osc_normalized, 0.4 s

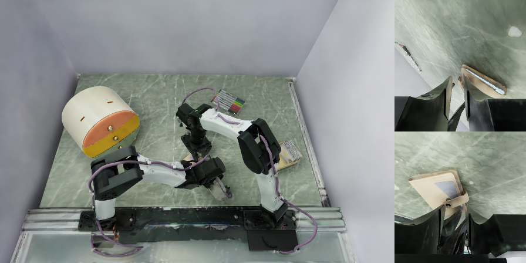R 248 -38 41, -6 7 -100, 51 -85 -9, 34. L 210 -74 33, 44 -44 -78, -54 56 -62, 19. Camera -180 10 948, 52 -4 -85, -1 -100 4

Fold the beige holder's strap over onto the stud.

[0.069, -0.074, -0.022, 0.312, 0.226, 0.041, 0.21, 0.000, 0.000, 0.000, 0.000, 0.000, -0.005, 0.55]
